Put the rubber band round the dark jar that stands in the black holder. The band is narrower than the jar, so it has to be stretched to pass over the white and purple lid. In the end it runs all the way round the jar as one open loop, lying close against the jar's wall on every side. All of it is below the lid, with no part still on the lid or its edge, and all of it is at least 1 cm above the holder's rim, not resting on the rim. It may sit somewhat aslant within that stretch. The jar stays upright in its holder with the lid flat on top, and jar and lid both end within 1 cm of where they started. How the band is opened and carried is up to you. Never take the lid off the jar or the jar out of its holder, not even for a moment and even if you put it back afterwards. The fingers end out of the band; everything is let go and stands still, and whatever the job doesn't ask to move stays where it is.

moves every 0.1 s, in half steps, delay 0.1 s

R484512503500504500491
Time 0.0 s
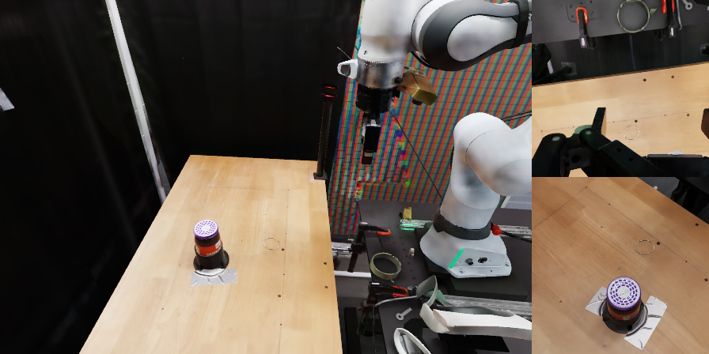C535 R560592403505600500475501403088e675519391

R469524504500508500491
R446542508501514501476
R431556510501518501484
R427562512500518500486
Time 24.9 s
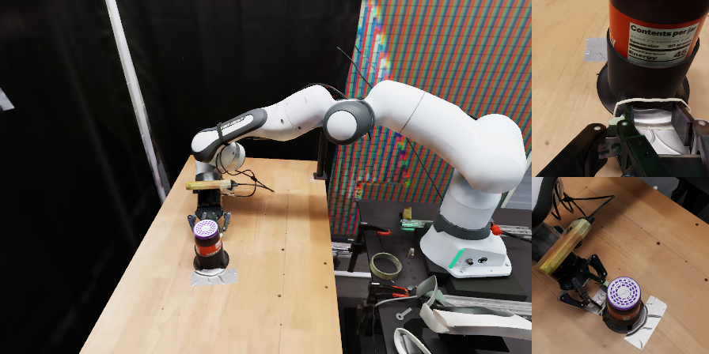C535 R459677411507556418400500491042e557584436

hold
hold
hold
hold
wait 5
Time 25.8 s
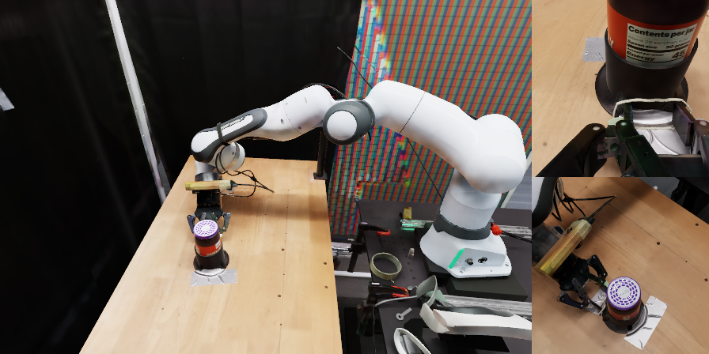C535 R459677411507557418400500491042e556584435

R504500502
R505500503
R504500504
R504500504
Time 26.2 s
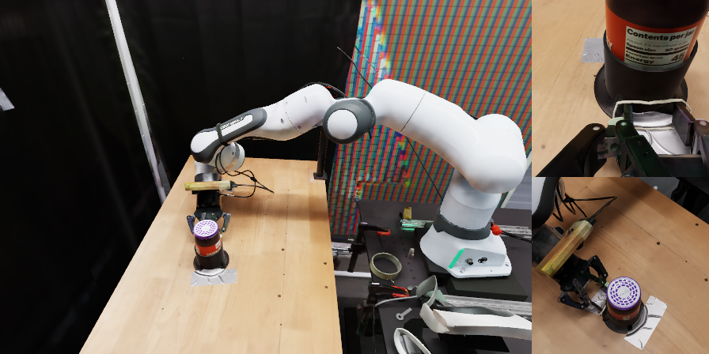C535 R459677410507557418400500491042e556583435

R504500504
R504500504
R503500503
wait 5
R501494507
R499488514
R498472528
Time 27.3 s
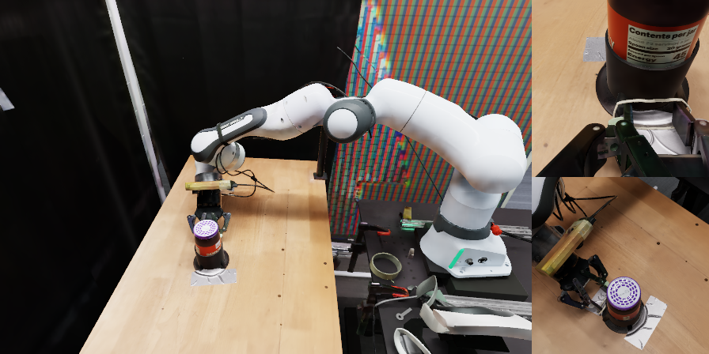C535 R459677411507558419400500491042e557583435

R497454538
R495430548494498500500
R491414553494498500500
R491434541
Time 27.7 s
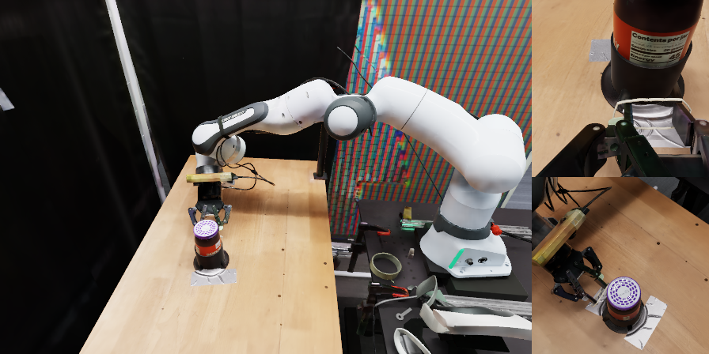C535 R459671416507557418400500491042e557582437

R492460524
R493484507
R495496497
R493498495
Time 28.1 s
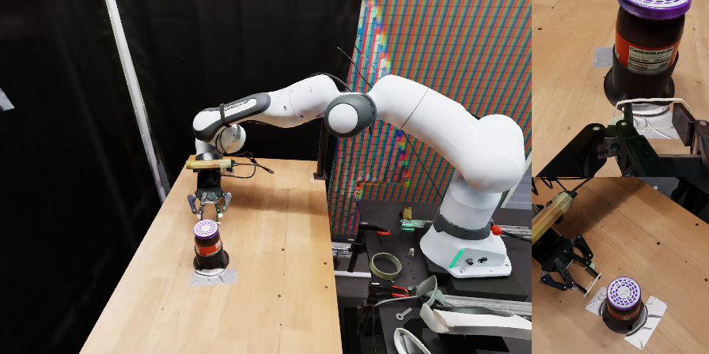C535 R459665420507556418400499491042e558581438

R493500495
R492500497
R490502498
R492504500
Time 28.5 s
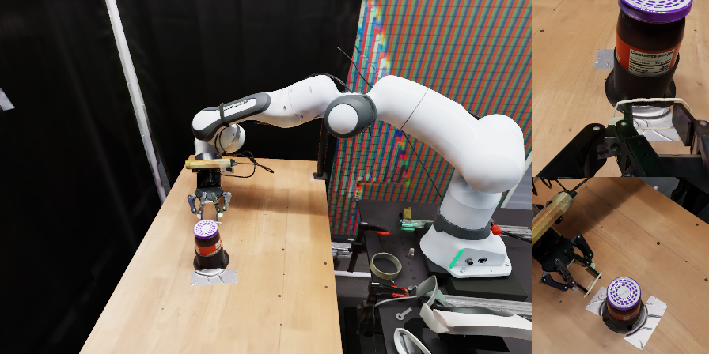C535 R459664420508556418400500490042e558581438

R494504500
R497502500
hold
hold
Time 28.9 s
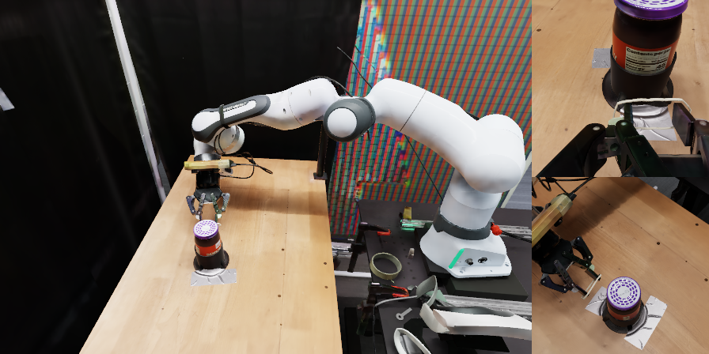C535 R458665420508556418400500491042e558583438

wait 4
R506476497497500500500
R509452495494500500500
R516408488489500499500
R524370481485502498500
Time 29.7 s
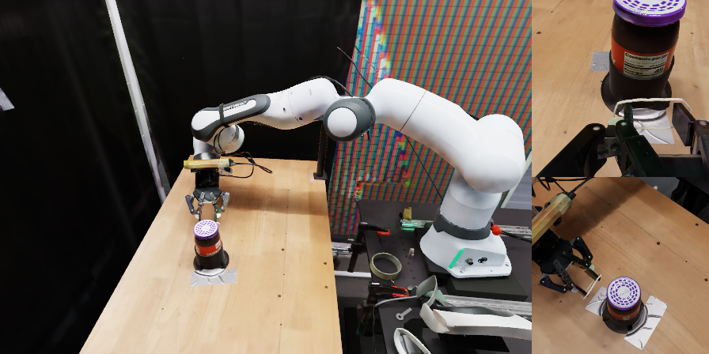C535 R458662419508555417400499490042e558582438

R534346472476502497500
R543338464471502494500
R552342453465502494500
R555350445461502492500
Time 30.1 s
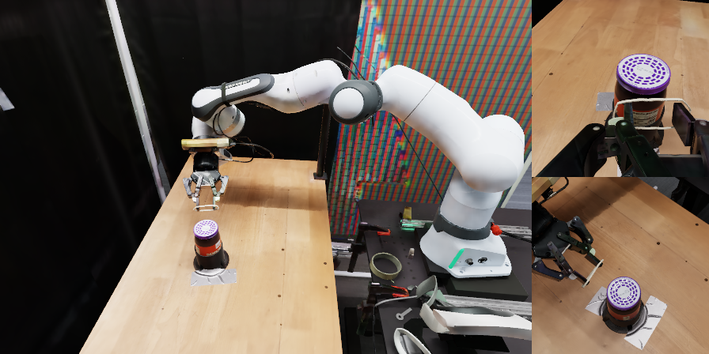C535 R459642416508546411401499490042e560572440

R554356438458502492500
R553358436456502493500
R549356435456504493500
R547356436455504492500
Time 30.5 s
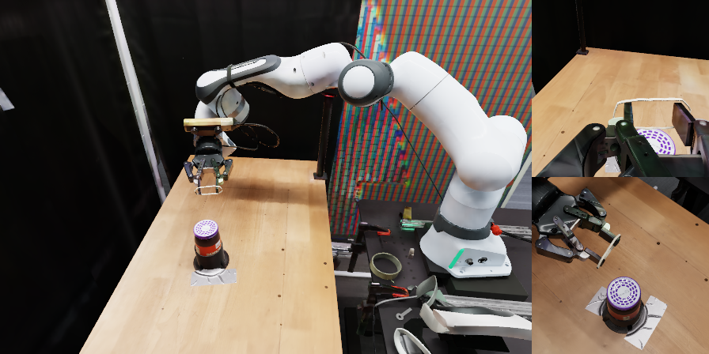C535 R465620408510526404401499489042e565562442

R544354439455504492500
R544354441452504492500
R540354445452504492500
R538354450451504490500
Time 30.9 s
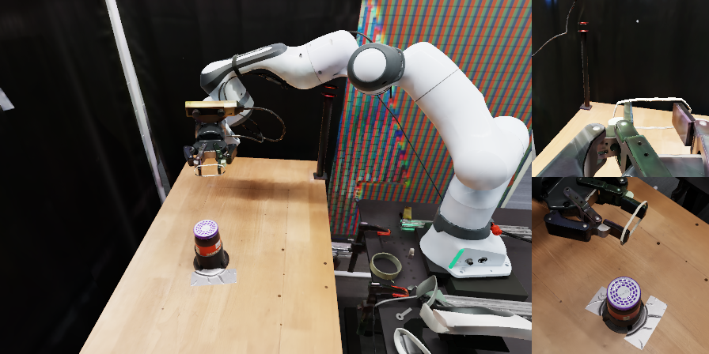C535 R469598399511502401401498489042e569554444

R535354455451506490500
R533354459448506490500
R532358466448506490500
R531364472450506489500
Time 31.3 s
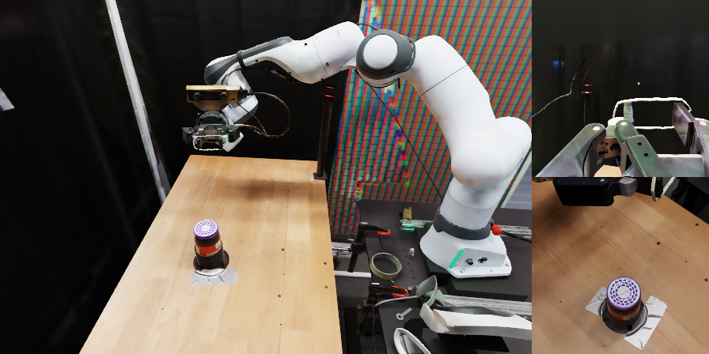C535 R472575393512475404401498488042e573549444

R528370480450506489500
R525376486448506487500
R522382494448506487500
R520390498450506486500
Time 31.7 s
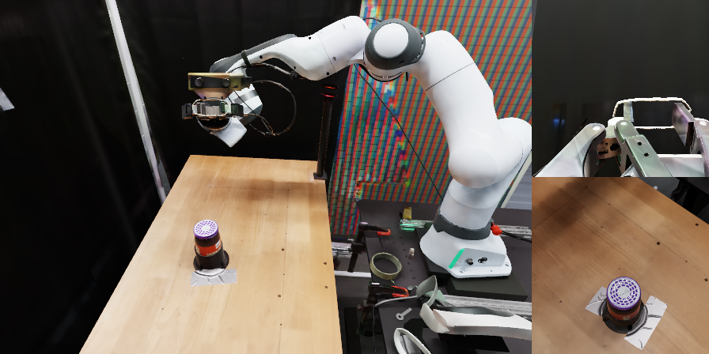C535 R475554391512449415401497488042e576544445

R517398507450506486500
R515404511450506486500
R513414518450504486500
R512422522450504486500
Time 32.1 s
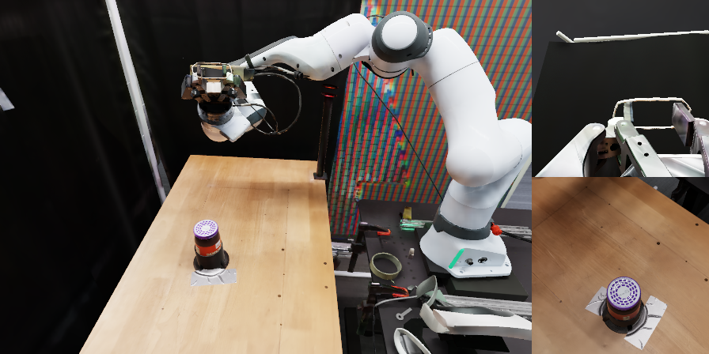C535 R477536392510428432401496489042e579542445

R510432526450504486500
R507438532450504486500
R505450536448504484500
R502458541448504484500
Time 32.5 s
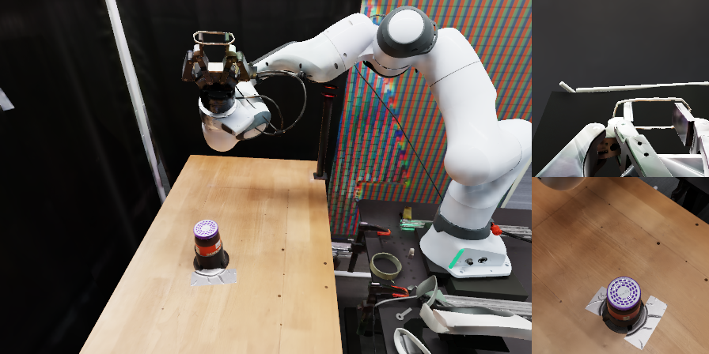C535 R479524397509412453401496489042e581541446

R501480531463504485500
R498498518478504487500
R495510510489504488471
R494512505493504490471
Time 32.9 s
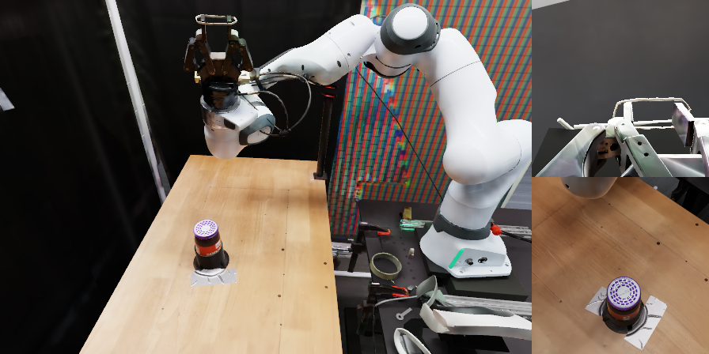C535 R480518401507405469401497489041e582540447

R494512503496504490474
R494510500498504491484
R495510497499502493493
R496506496
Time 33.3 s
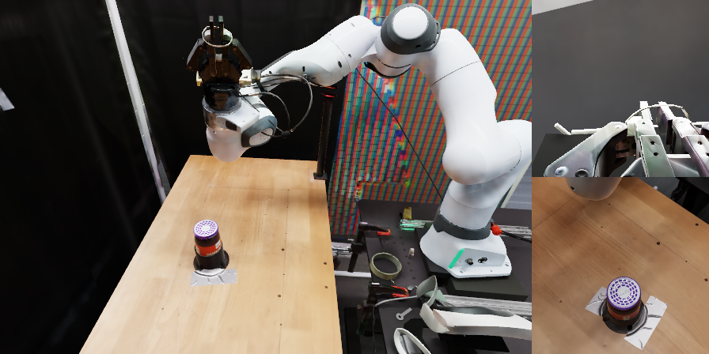C535 R479519402504404472401499490013e582541448

R496502493
R497498494
R497498494
R499496493
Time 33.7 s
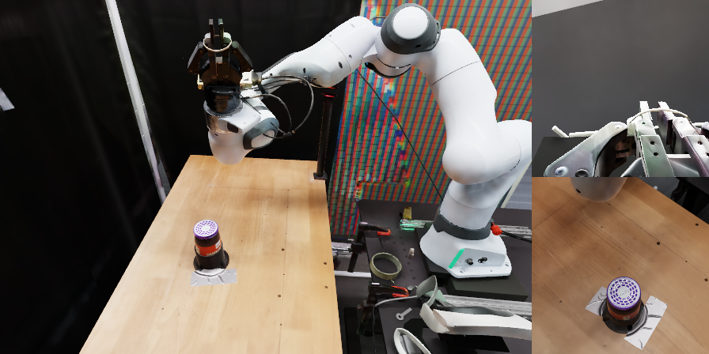C535 R479520402503404473401500490013e582540448

R499498493
R500498494
R500498497
R500500497
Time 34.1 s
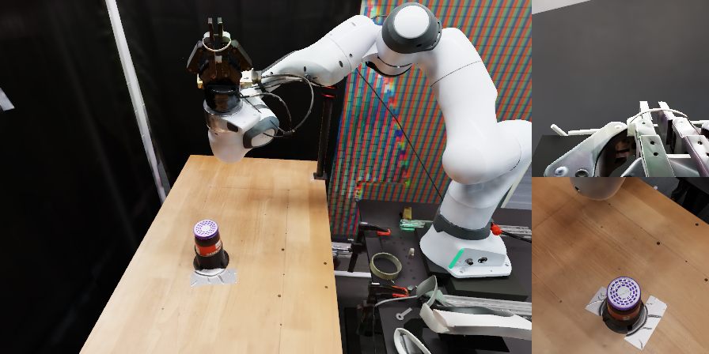C535 R479520402502404471400500490013e583540448

hold
hold
hold
hold
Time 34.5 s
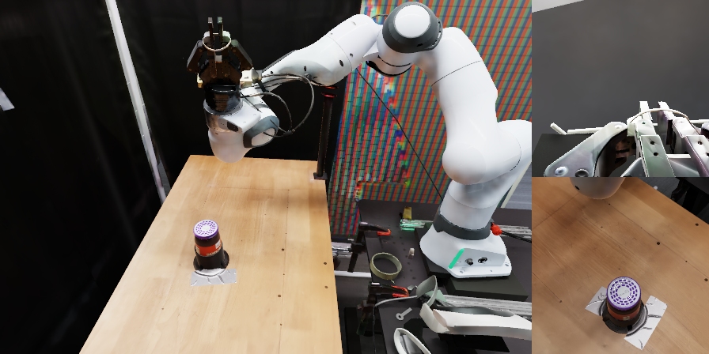C535 R479520401502404471400500491013e583540448

hold
R498510489507500502517
R496516477515500502517
R494534454530500503524
R491548433544500507515
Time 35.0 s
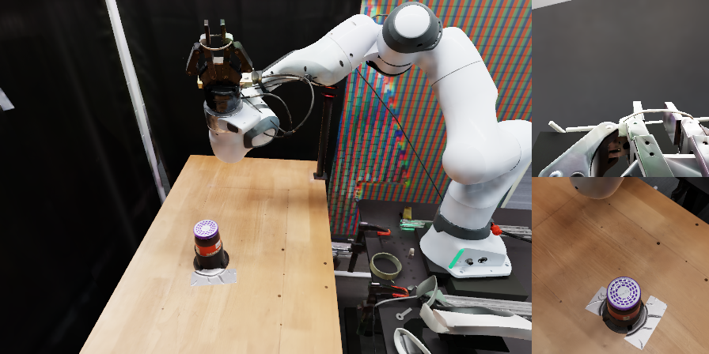C535 R479521400501405468400501491029e583539447

R489560421552498507511
R484566420556498509500
R483574424558498510500
R483580430558496510500
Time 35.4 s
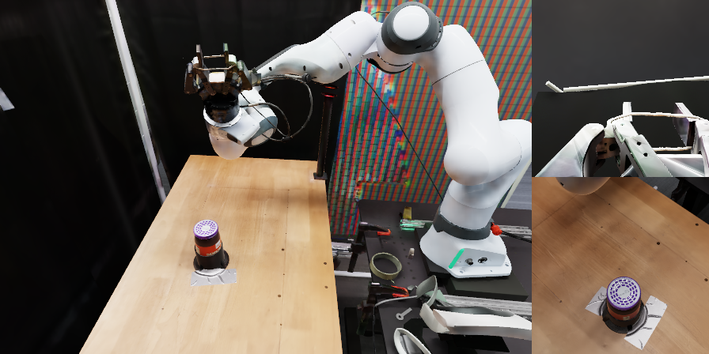C535 R478530391502415448400503492044e582538445

R486560448541496509500
R485566457541496509500
R484578458542496508500
R485570465536496508500
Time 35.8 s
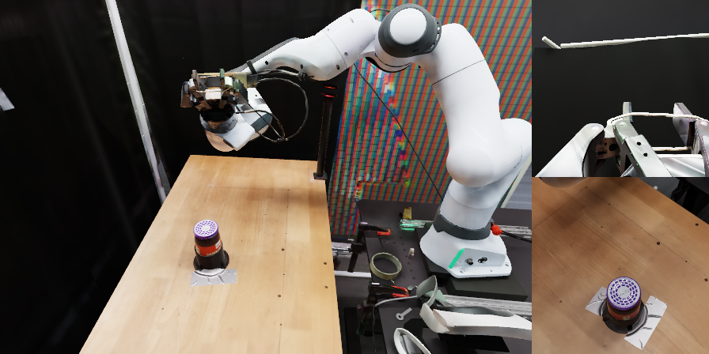C535 R476540385504428430400502493044e580538442

R483578469538496506500
R482586471541496506500
R483578475537494505500
R481586479538494506500
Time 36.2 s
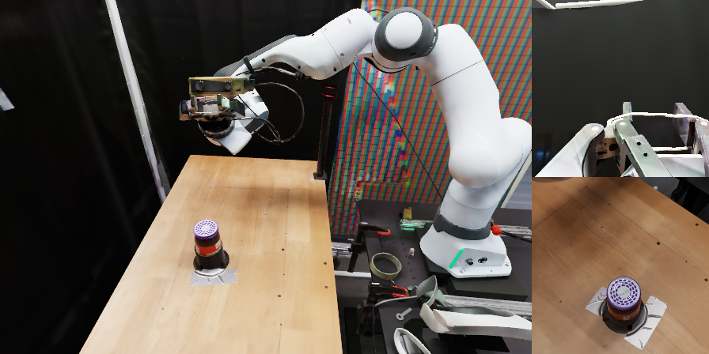C535 R474550382505442419400501493044e578539441

R481594482541494506500
R481590485537494505500
R479596489537494505500
R478604493539494505500
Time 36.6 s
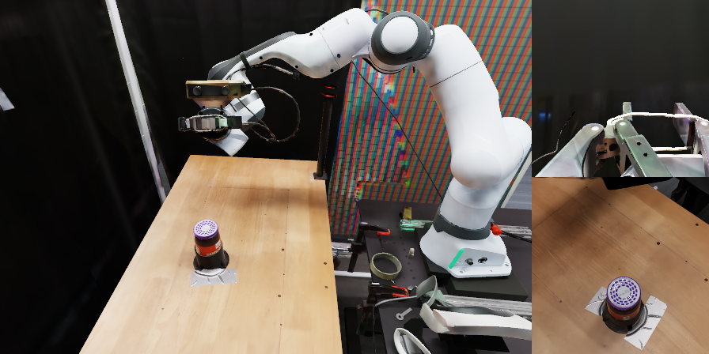C535 R473561381506458409400501493044e576539439

R479600495537494505500
R477606499537494505500
R477612502537494505500
R479610503534494505500
